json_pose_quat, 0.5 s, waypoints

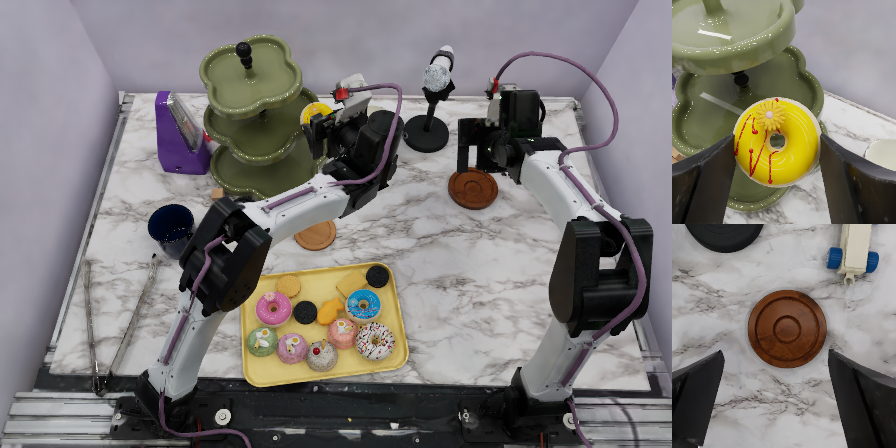R 477 -275 134, 71 4 -70, 6 -100 0, 86. L 499 50 221, 82 57 -3, 56 -82 -3, 64. Camera -165 16 955, 51 0 -86, 1 -100 0
{"right": {"position": [0.477, -0.275, 0.134], "rotation": [0.010, -0.922, -0.026, -0.385], "gripper": 0.086}, "left": {"position": [0.499, 0.050, 0.221], "rotation": [0.217, -0.689, -0.202, -0.662], "gripper": 0.064}}

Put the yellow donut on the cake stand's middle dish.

{"right": {"position": [0.478, -0.275, 0.134], "rotation": [0.010, -0.923, -0.025, -0.385]}, "left": {"position": [0.518, 0.059, 0.214], "rotation": [0.211, -0.682, -0.215, -0.667], "gripper": 0.023}}
